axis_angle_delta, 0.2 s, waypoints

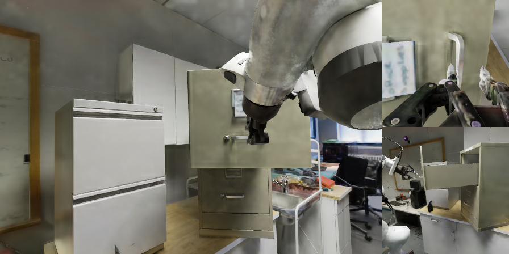R 349 88 539, 63 -59 -50, -37 34 -87, 37. Camera 46 515 552, 80 -60 3, -60 -80 -3

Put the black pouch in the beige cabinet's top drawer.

position: 0.0 -0.3 0.0; rotation: 0.04 -0.14 -0.99 0.7; gripper: 3.7
